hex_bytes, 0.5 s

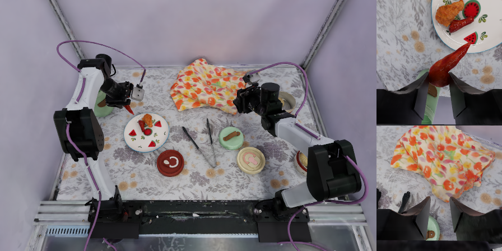R 195 769 588, -43 39 81, 89 1 46, 37. L -287 781 587, 34 93 16, -10 20 -97, 34. Camera 937, -1 86 52, 100 2 0

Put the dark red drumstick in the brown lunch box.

88B51485B8217FA8C99616B768E5A293D713786FFF
